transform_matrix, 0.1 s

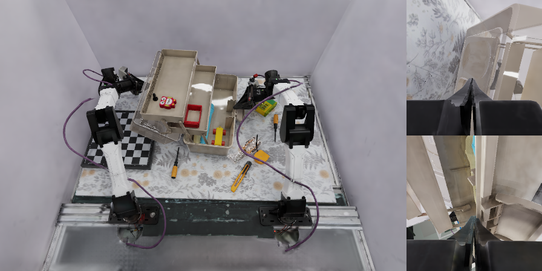R 468 -126 117, 11 90 -43, -7 -42 -90, 0. L 608 298 113, 61 -73 -32, 19 -26 95, 0. Camera -190 -3 947, 52 3 -86, 1 -100 -2
right matrix: 0.992 -0.072 0.105 0.468 -0.126 -0.420 0.899 -0.126 -0.020 -0.905 -0.426 0.117; gripper: 0.000
left matrix: 0.771 0.187 0.609 0.608 0.636 -0.263 -0.725 0.298 0.025 0.946 -0.322 0.113; gripper: 0.000

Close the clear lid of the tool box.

right matrix: 0.989 -0.095 0.112 0.468 -0.145 -0.494 0.857 -0.132 -0.026 -0.864 -0.503 0.088
left matrix: 0.819 0.109 0.563 0.598 0.573 -0.174 -0.801 0.274 0.011 0.979 -0.205 0.174
